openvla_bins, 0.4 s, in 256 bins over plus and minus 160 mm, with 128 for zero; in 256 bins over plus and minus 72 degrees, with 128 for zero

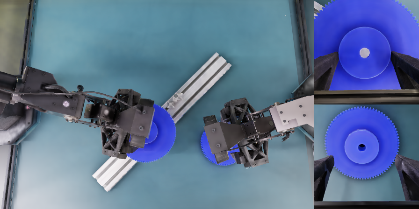R 181 86 691, -22 29 93, -26 -94 23, 72. L -36 64 673, 54 29 79, -20 96 -21, 60. Camera 787, -3 -23 -97

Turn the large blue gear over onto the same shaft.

128 128 128 128 128 128 255 126 135 132 128 128 128 155
